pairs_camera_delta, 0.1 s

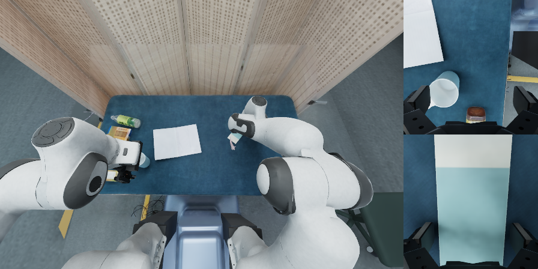R 267 -34 942, 0 38 93, 76 60 -24, 76. L -268 122 555, 2 39 92, 0 92 -39, 85. Camera 870, 0 -38 -93

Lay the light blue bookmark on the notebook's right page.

R: position x=+0 y=-1 z=+0 rotation rx=+0.0 ry=+0.1 rz=+0.1 grip=-41
